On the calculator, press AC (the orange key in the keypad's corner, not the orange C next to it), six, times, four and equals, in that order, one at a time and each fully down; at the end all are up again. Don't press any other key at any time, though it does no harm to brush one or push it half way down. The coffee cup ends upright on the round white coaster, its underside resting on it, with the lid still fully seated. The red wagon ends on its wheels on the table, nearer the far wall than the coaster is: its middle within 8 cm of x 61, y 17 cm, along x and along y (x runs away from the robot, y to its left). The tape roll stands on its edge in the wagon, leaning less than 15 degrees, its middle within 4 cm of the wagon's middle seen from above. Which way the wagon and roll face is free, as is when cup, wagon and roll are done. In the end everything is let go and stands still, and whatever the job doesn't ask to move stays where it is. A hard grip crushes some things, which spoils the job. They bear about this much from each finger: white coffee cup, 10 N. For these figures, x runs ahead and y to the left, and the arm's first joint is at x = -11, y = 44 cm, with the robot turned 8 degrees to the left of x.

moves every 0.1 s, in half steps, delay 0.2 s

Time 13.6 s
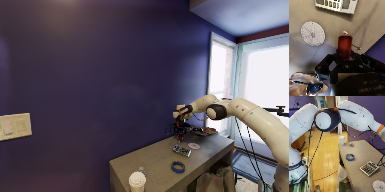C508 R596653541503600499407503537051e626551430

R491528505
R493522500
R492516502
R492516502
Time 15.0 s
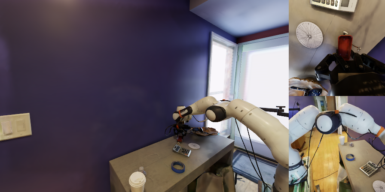C508 R595657541501600499407501538051e626554431

hold
hold
hold
hold
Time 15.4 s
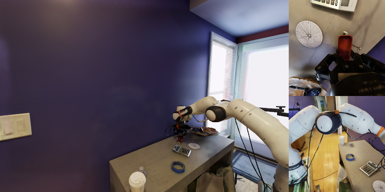C508 R595657542500600499407501537051e626554431

hold
hold
R500498496
R500498496
R500498496
R501498497
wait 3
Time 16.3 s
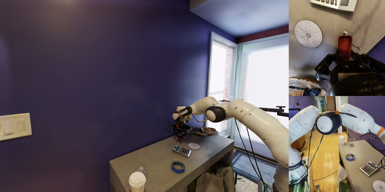C508 R595657542500600499407500537051e626554431

R502500499499502498517
R502500499499502498517
R500500500500502500517
R501500502500502500513
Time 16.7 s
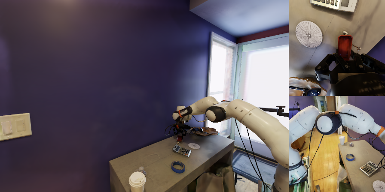C508 R595657542500600498407501537053e626554431

hold
hold
hold
hold
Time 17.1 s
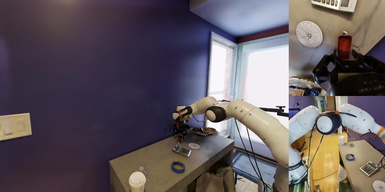C508 R595657542500600498407501537068e626554431

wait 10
R499486498
R499470498
R498428497
R500390493
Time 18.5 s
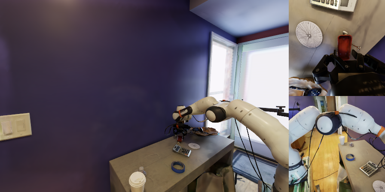C508 R595657542500600498407501538068e626554431

R495390464493492500474
R490408432486488499474
R488438412483482498476
R487472394480478498485
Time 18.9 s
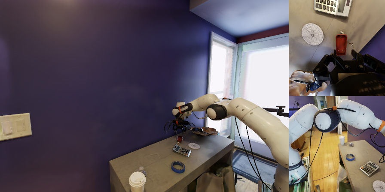C508 R593645542499600497407500537061e626550430

R489492386477476497495
R489502379476474498500
R500500405482478497500
R500498405483478498500
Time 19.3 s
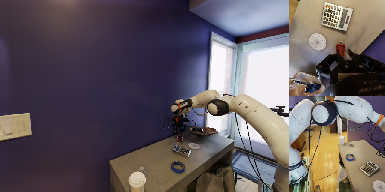C508 R589641530499599488405503530041e625543427

R500496401481476499500
R497496388478474499500
R500492409483478498500
R499492408483478498500
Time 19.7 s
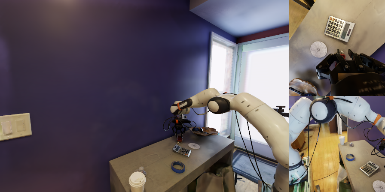C508 R585643519500598478403505522041e624540425

R498492402483476498500
R496494391481474499500
R501494411486478499500
R502494408486478499500
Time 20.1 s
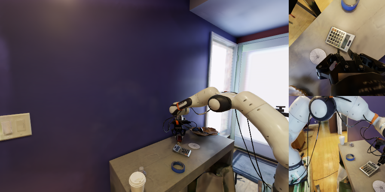C508 R582644507502595469401506513041e624537423

R502494404483476498500
R499496392478474499500
R503494415486478499500
R502494413486478499500
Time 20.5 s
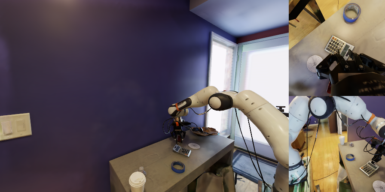C508 R579645496504592460400506504041e623534421

R502494408484476500500
R499494396481474499500
R504494416486478499500
R503496415486478499500
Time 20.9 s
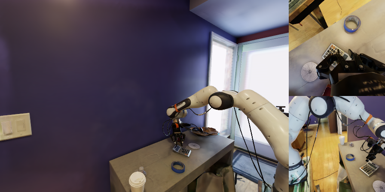C508 R576646486507588453400506497041e621533420

R503496410484476500500
R501496400481474499500
R505494418487478501500
R506494423488480500500
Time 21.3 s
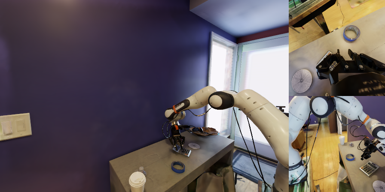C508 R573647473511583445401504487041e620533419

R509492428488480500500
R510492429488482500500
R509492437491482501500
R511492445493484500500
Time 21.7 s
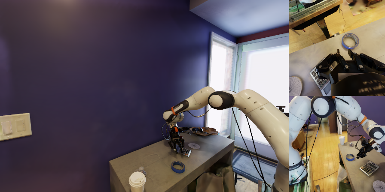C508 R570648463515578440402503479041e618533417

R513492455494486501500
R516490460496488500500
R517490467496488500500
R516490468496490500500
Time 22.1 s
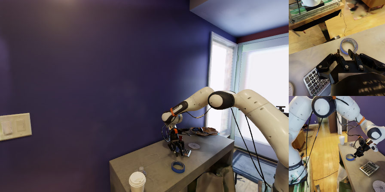C508 R568649456518575437403501474041e617533417

R516492468497490502500
R513494467498490501500
R515494470498490501500
R516492476500492500500
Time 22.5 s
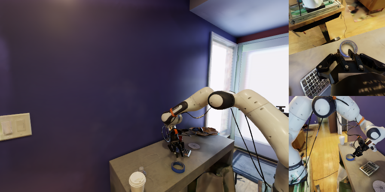C508 R568649453519574435404500472041e616533417

R518490483500492500500
R519490484500494500500
R518490487500494500500
R518490487501494502500
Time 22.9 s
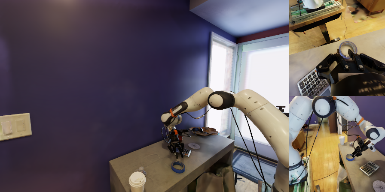C508 R567649452520573435404500471041e616533416

R518492487
R516494491
R512498497
R506502503
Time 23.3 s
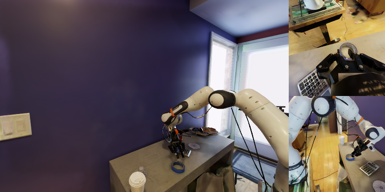C508 R568648451520573434405499470041e616532416

R503506505
R500508507
R499508505
R498504504
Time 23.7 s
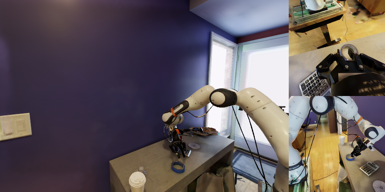C508 R570647450521573435405499469041e617529414

R497504502
R497502502
R497502502
R497502502
R498502504
R498502504
R498502504
R498502504
R497502502
R497502502
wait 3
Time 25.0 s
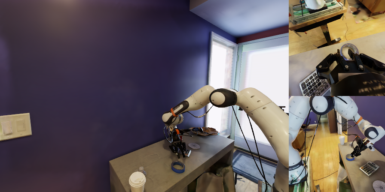C508 R570647450521574436405500468041e617529414

hold
hold
hold
hold
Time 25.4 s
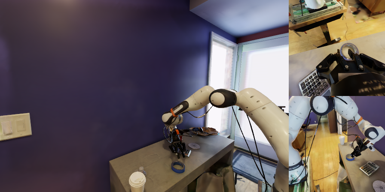C508 R570648450521574436405500468041e617530415

hold
R502508496
R502518496
R504538491
R503552489
R501548490
R502546487
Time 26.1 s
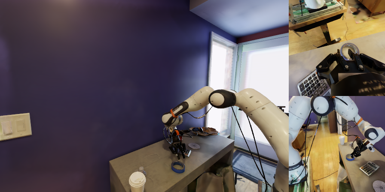C508 R570650450521573435405500468041e616531415

R504538486
R505532488
R506528487
R506520490
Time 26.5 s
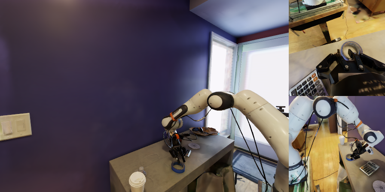C508 R570656448522573435405500469041e615534417

R506518487
R506518487
R506516487
R508512486
